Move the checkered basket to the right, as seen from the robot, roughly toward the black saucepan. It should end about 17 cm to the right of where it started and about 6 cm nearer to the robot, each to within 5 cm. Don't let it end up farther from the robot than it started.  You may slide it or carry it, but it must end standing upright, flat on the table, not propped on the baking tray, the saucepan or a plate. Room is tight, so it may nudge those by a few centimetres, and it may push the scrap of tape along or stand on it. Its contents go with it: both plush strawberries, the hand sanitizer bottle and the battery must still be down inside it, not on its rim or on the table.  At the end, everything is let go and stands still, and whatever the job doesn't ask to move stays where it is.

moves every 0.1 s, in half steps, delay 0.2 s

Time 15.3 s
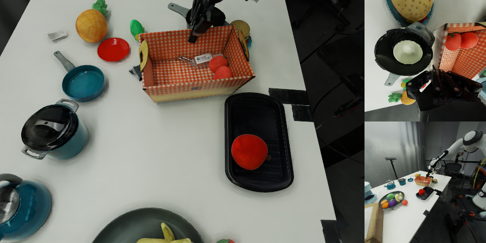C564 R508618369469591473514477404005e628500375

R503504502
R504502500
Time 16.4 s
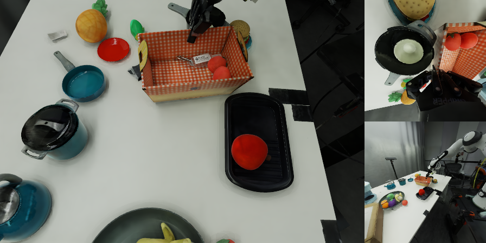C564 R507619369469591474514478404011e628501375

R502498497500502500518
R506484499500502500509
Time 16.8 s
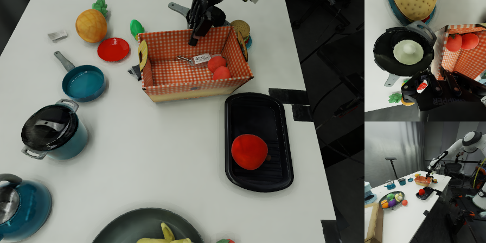C564 R508619370469592474514477404033e628501375

R532408520
R545380526
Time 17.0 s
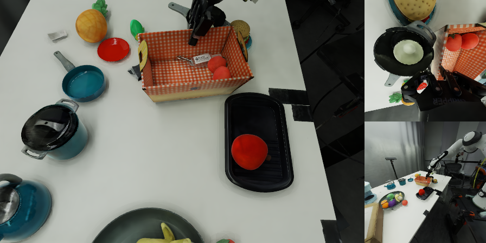C564 R508617371469592475513478403033e629500375

R557366529
R551398516
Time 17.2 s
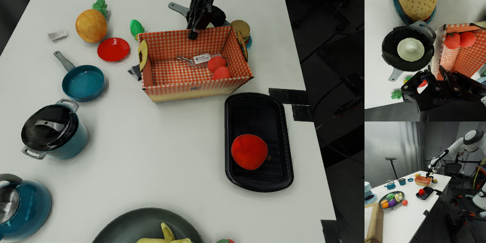C564 R509609374468592475513478403033e632495375

R544436502
R532472490
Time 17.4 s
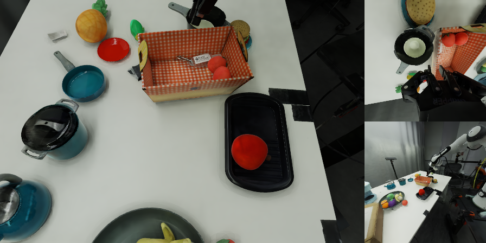C564 R511601377469592476512478403033e636491374

R522492483
R517496485497496501500
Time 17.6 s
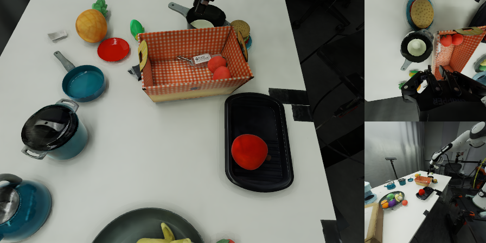C564 R513599377469592476512479403033e637489374

R512492489
R509488494
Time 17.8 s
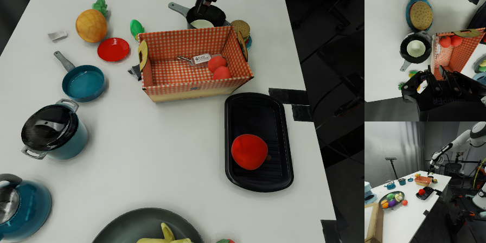C564 R514600375470592475512478403033e638489373

R507486497
R504490500
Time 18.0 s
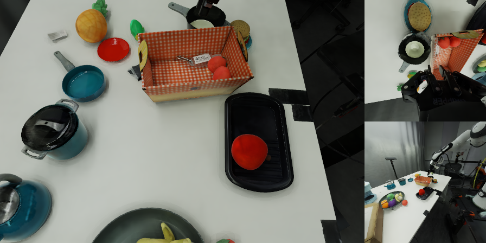C564 R514600375470592474513477403033e638488373

R502494501
hold
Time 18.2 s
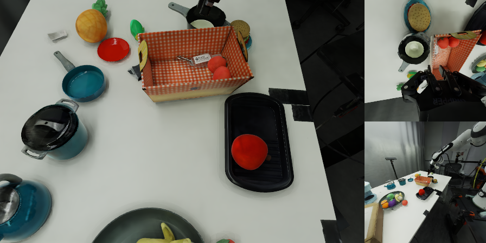C564 R515598375470592474513477403033e639487373

hold
R497504501
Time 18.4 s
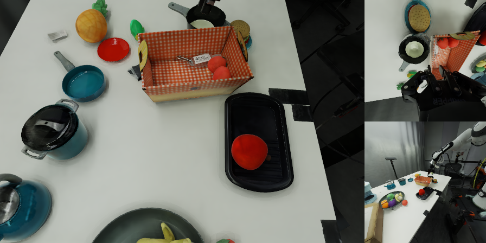C564 R515598375470592475514478403033e639487373

R496502500
R496502500
R494502501
R494502501
R494502501
R496502500
R497502501
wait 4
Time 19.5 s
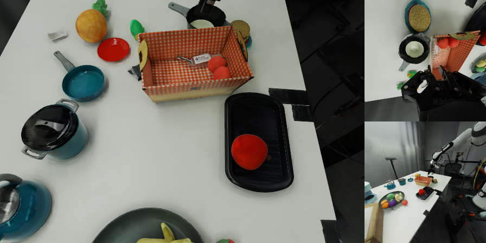C564 R515598375469592475513478403033e639487373

hold
hold
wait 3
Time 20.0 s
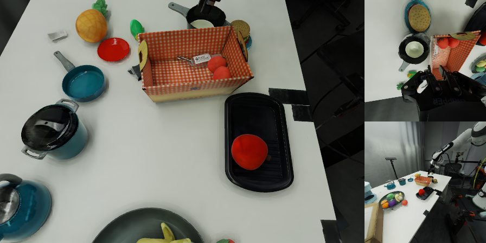C564 R515598375469592475513478403033e639487373

hold
hold
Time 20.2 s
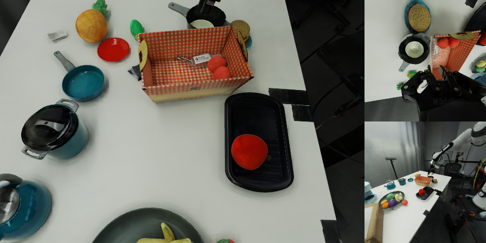C564 R515598375469592475513478403033e639487373

done
